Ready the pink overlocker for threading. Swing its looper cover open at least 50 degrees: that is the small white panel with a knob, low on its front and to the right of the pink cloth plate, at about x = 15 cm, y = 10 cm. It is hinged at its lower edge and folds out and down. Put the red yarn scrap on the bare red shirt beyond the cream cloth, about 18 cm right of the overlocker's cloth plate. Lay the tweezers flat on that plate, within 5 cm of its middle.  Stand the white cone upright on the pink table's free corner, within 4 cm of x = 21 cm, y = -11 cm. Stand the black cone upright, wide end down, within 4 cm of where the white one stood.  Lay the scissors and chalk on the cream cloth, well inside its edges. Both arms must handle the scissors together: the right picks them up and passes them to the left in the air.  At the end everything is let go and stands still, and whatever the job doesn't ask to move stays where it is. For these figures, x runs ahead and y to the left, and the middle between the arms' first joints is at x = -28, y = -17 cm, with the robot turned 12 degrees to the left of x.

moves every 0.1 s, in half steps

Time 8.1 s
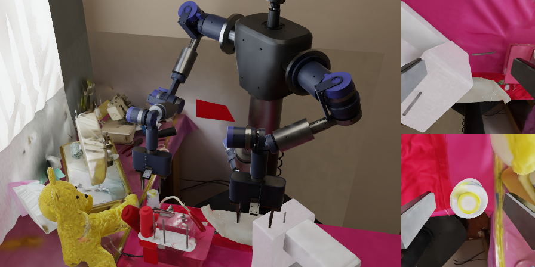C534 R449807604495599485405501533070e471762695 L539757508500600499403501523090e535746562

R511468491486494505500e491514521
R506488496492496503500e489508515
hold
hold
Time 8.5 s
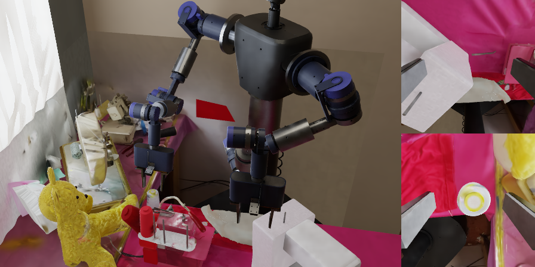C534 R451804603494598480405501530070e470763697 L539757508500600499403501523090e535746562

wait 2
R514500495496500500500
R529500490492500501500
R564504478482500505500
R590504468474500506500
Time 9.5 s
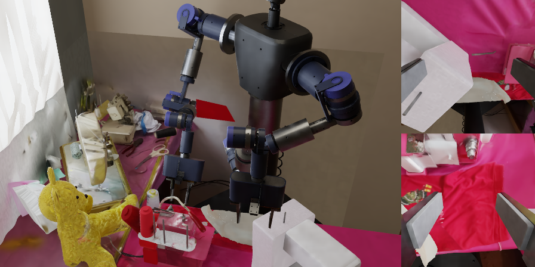C534 R478812587486585449404502529051e485773709 L539757508500600499403501523090e535746562

R539566428481494509475
R520558437485494507482e491496491
R511540457492496503487e479494489
R504522474496498502492
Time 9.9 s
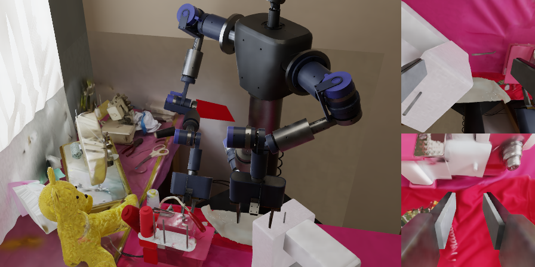C534 R484822576486580441403501525027e487773708 L539757508500600499403501523090e535746562

R501508488
hold
hold
hold
R493502487
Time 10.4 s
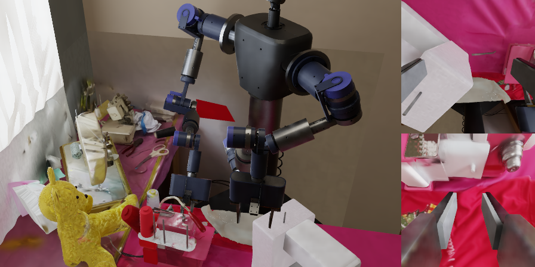C534 R482824575485579441403501525025e486773707 L539757508500600499403501523090e535746562

R488502475
R486502473500500502493
R488504473500500500493e476484476
R491510479e473488482
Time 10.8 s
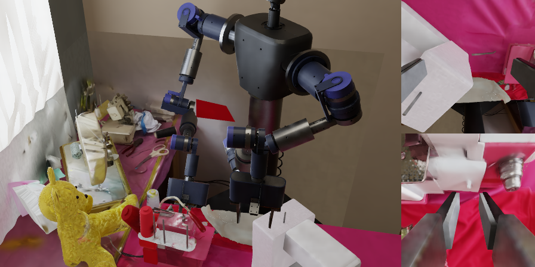C534 R480824569485579441403501526020e483770703 L539757508500600499403501523090e535746562

R493512485
R498508494
hold
hold
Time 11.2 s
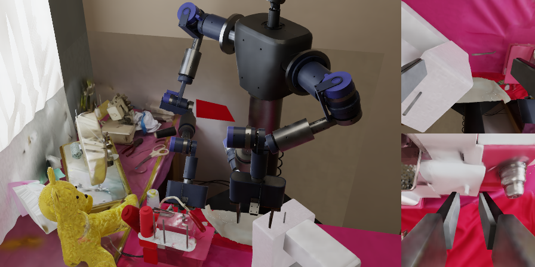C534 R479826568485579441403500526019e482769701 L539757508500600499403501523090e535746562

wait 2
R502502498
R502504496
R502502496
R500502496500500502495e480496497
R500500496500500500495e476494494
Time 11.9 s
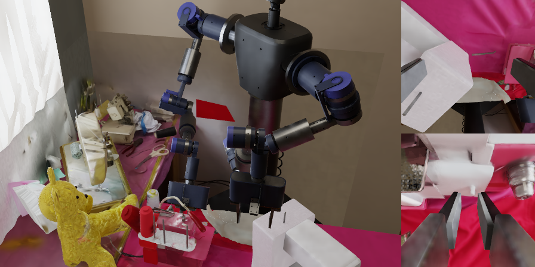C534 R481826567485579441403501526016e481769701 L539757508500600499403501523090e535746562

R496498498
R498498498500500500495
R500500500500500502495
R500500500500500500495
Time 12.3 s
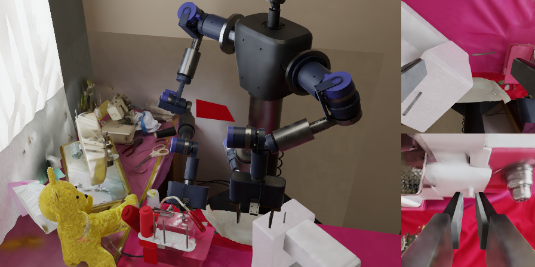C534 R480826567485579441403500526011e480768700 L539757508500600499403501523090e535746562

R500502500500500500495
R500500500500500500495
R500500500500500500495
R500500500500500500495
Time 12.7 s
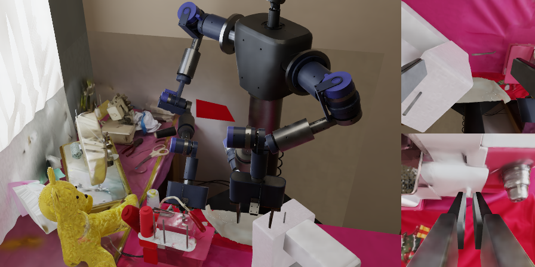C534 R480826567484579441403500525007e479768700 L539757508500600499403501523090e535746562

R502498500500500500495
R500500500500500500495
R500500500500500500509
hold
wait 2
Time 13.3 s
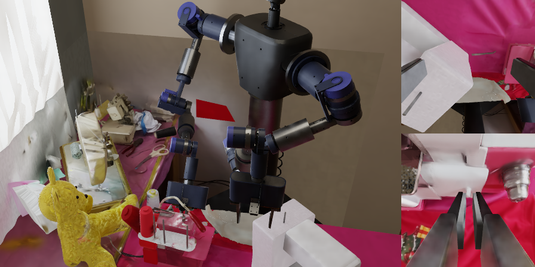C534 R480826567484579441403500525007e480769701 L539757508500600499403501523090e535746562

R500502502490500503500
R502502506480500505500
R503504508469500508500
R503508512463500510500
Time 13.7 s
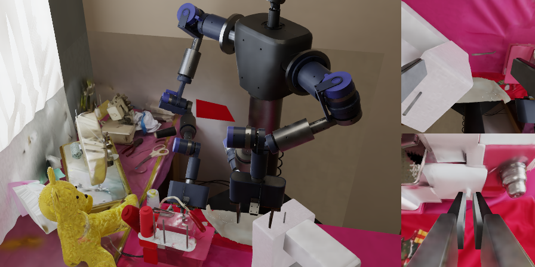C534 R480826568481567428403500526007e482774711 L539757508500600499403501523090e535746562

R503512514457502513500
R505512516453506515500
R509514517459508513500
R509518517467510512500e618508534
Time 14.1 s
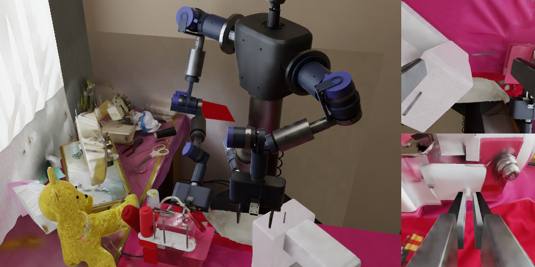C534 R480827570473541413405501530007e493780725 L539757508500600499403501523090e535746562

R507518516477512511500e605494511
R511516513483510509500
R509514511487508507500
R505508508491504509500
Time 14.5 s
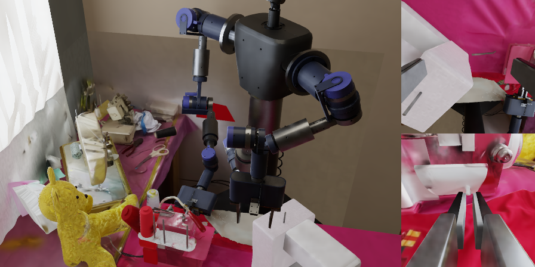C534 R481830572463526411408502539007e506779725 L539757508500600499403501523090e535746562

R504508506496502506500
R502506504496500504500
R502504504e474504498
R502504504e476502500
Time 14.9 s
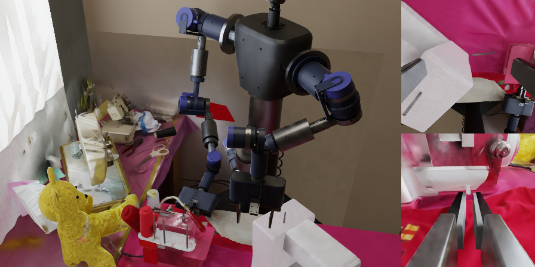C534 R481831573462523410408501539007e502780724 L539757508500600499403501523090e535746562

R502504502
hold
hold
hold
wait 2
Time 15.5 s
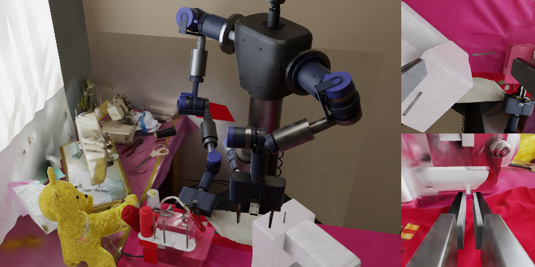C534 R481831573462523410408501539007e500780724 L539757508500600499403501523090e535746562

R500502500500500502517
R500500500500500502517
R500500500500500500506
hold
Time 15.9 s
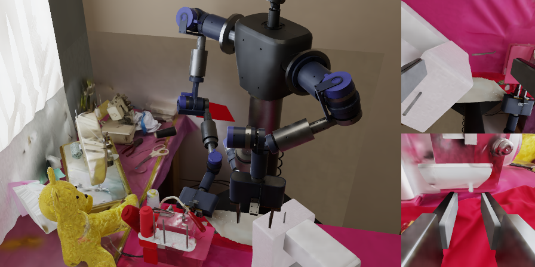C534 R482832573462523410408500539024e501780725 L539757508500600499403501523090e535746562

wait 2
R505496516502500500500
R508494531506500498500
R509486543513500493500
R511474549517500489500
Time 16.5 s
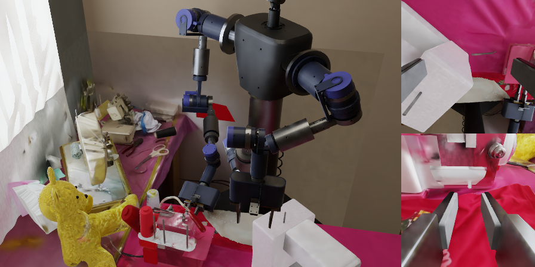C534 R484829580463530412407498538024e505781733 L539757508500600499403501523090e535746562

R511438551527502484500e486512555
R513404547536500478500e426514525
R516390531533492482505e418510499
R519390515523488487505e437502480
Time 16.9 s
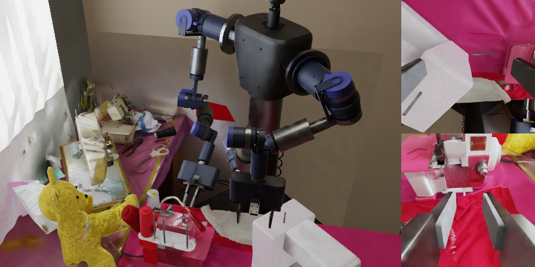C534 R485811587469550420407500536028e500783737 L539757508500600499403501523090e535746562

R504426502508492495500
R496458498
R498482500
R500494500
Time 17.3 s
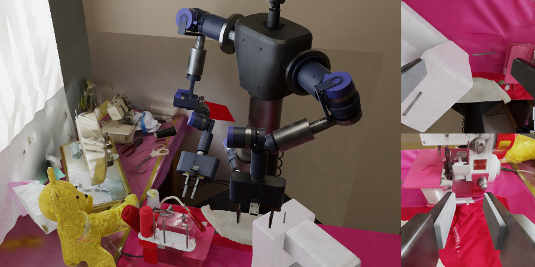C534 R486803587471552420406500534028e495782735 L539757508500600499403501523090e535746562

hold
hold
R489500515504504498500
R480498531504510496500
R460496561507522492500
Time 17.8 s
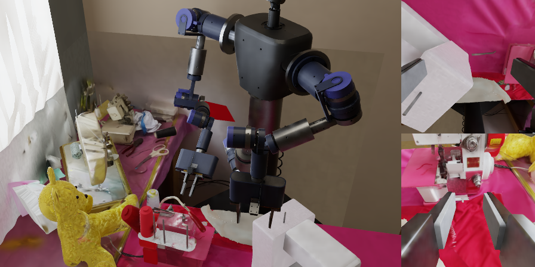C534 R482802592468555423408501539028e497783736 L539757508500600499403501523090e535746562

R444496590511532491500
R433494606513536489500
R430494614515538489500e524500530
R426496613513540489500e518500523
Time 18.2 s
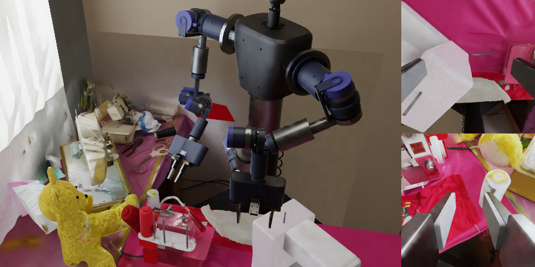C534 R468801614454565439422503562028e503783743 L539757508500600499403501523090e535746562

R424494611513540489500
R421498609511540489500
R419500607509540491500
R413504604509540491512
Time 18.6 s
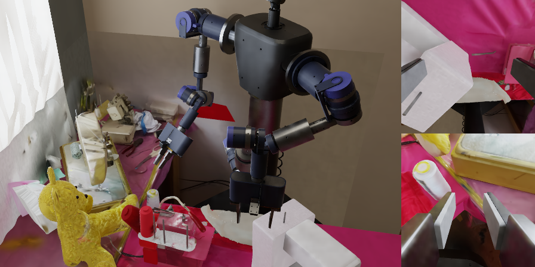C534 R450801637444573460443502582033e506783746 L539757508500600499403501523090e535746562

R409506600509542491512e484502499
R405508596507542492515e474502494
R404510592504542494512
R400514590504542494515
